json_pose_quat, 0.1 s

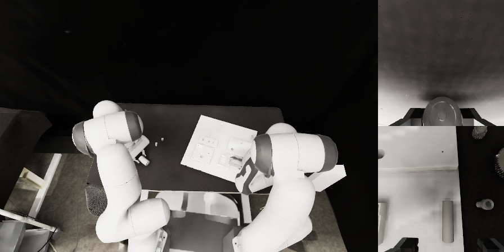R 351 -237 51, 16 -5 -99, -29 -96 0, 57. L 388 362 23, -36 -56 -75, 84 -54 0, 32. Camera -145 49 1152, 57 4 -82, 7 -100 1
{"right": {"position": [0.351, -0.237, 0.051], "rotation": [0.012, 0.985, -0.148, 0.083], "gripper": 0.057}, "left": {"position": [0.388, 0.362, 0.023], "rotation": [0.169, 0.821, 0.446, -0.314], "gripper": 0.032}}

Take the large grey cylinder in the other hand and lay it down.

{"right": {"position": [0.350, -0.238, 0.044], "rotation": [0.012, 0.984, -0.156, 0.086]}, "left": {"position": [0.388, 0.363, 0.023], "gripper": 0.000}}
